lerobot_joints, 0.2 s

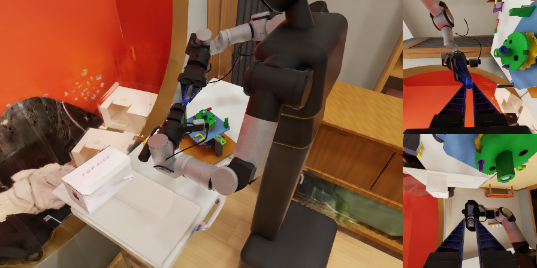R joints -68 -40 61 -73 -134 58 6, 363 87 267, -22 84 -50, -97 -25 0, 24. L joints -5 32 1 -91 124 71 -85, 356 108 265, 26 -97 0, 0 0 -100, 16. Camera -172 843 942, 38 -62 -68, -85 -53 0
{"right_j1.pos": -67.7, "right_j2.pos": -39.8, "right_j3.pos": 60.9, "right_j4.pos": -73.5, "right_j5.pos": -133.8, "right_j6.pos": 57.9, "right_j7.pos": 6.4, "right_grip.pos": 23, "left_j1.pos": -5.3, "left_j2.pos": 32.3, "left_j3.pos": 0.8, "left_j4.pos": -90.6, "left_j5.pos": 124.3, "left_j6.pos": 70.9, "left_j7.pos": -85.2, "left_grip.pos": 15}

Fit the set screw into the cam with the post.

{"right_j1.pos": -67.8, "right_j2.pos": -41.2, "right_j3.pos": 60.5, "right_j4.pos": -73.7, "right_j5.pos": -134.3, "right_j6.pos": 59.0, "right_j7.pos": 6.3, "right_grip.pos": 23, "left_j1.pos": -4.9, "left_j2.pos": 32.7, "left_j3.pos": 1.5, "left_j4.pos": -89.7, "left_j5.pos": 125.0, "left_j6.pos": 72.0, "left_j7.pos": -84.8, "left_grip.pos": 0}
